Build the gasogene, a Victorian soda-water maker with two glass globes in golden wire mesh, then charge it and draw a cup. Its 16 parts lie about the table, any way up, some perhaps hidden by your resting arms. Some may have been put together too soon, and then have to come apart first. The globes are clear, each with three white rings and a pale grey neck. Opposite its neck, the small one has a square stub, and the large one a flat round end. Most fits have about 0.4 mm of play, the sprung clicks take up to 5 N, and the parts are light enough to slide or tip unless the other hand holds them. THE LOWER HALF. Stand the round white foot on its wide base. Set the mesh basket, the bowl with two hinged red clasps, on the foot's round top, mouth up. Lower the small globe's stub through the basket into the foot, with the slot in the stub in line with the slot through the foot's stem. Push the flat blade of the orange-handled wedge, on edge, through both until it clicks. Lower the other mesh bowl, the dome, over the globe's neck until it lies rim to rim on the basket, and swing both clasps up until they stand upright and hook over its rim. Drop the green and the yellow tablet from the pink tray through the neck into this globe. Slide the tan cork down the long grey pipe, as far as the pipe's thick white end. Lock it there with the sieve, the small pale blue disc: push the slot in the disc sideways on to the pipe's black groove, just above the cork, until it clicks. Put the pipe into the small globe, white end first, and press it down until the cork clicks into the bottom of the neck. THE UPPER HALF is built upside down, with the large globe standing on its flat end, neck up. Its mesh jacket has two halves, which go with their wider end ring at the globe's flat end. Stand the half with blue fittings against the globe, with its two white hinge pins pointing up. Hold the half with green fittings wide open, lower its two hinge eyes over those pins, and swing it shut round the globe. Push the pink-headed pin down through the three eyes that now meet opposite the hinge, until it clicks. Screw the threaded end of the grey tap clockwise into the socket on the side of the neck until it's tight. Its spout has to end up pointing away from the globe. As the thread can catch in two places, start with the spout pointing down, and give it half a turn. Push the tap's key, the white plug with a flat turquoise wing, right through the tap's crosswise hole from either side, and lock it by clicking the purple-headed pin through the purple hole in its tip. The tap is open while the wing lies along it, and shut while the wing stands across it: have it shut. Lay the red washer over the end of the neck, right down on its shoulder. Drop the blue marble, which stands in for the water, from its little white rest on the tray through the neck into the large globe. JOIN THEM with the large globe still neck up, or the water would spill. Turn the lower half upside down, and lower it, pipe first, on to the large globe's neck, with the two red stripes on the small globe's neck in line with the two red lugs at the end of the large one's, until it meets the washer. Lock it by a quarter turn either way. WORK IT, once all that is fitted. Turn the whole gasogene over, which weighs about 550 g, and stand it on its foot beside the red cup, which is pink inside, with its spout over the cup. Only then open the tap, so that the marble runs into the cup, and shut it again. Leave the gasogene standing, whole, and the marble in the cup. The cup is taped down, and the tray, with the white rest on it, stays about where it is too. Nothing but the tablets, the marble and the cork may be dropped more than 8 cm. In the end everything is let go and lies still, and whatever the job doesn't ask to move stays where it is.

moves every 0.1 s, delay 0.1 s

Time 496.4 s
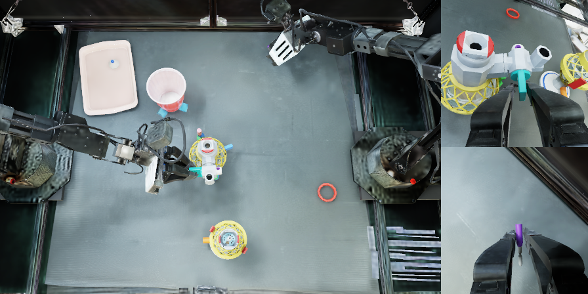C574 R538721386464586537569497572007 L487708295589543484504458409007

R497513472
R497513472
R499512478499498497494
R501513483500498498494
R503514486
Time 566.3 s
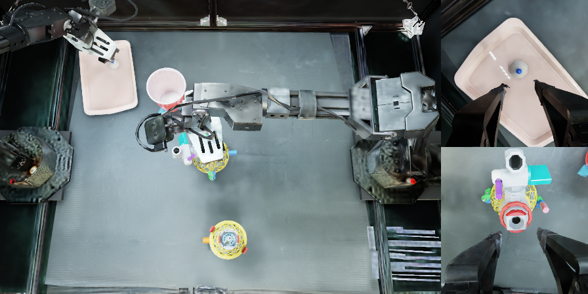C574 R496690311501600503476497597039 L422720378515596523587498452030

L500517500
L500515499
L499513499
L500512499
L499509499
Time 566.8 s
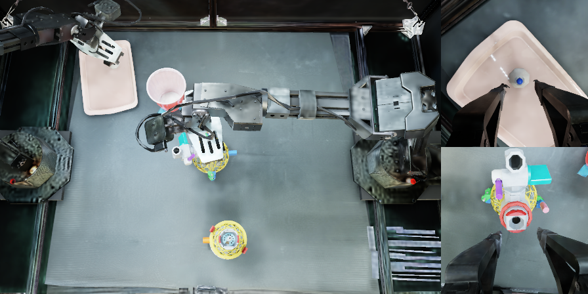C574 R496690311501600503476497597039 L422726379515596523587498451030

L499509498
L499510498
L499508498
L498507498
L498506498
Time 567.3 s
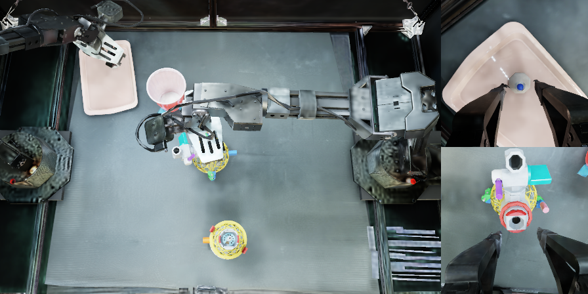C574 R496690311501600503476497597039 L423729380515596523587498451030

L499505497
L498504497
L498503497
L498503497
L498502497
L498502497
L498502497
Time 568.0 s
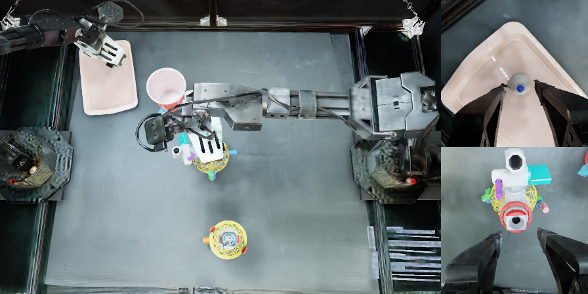C574 R496690311501600503476497597039 L423730380515596522587498452030

L499501498
hold
hold
hold
L500500500500500499477
L500499500500500500477
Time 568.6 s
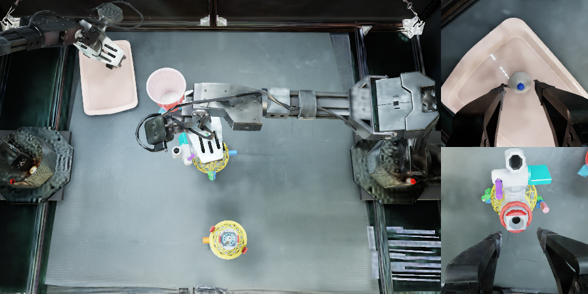C574 R496690311501600503476497597039 L422730379515596522588498452019

L500499500500500500488
L500500500500500500493
L500500500500500500493
L500500500500500500493
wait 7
L500500500500500500514
L500500500500500500512
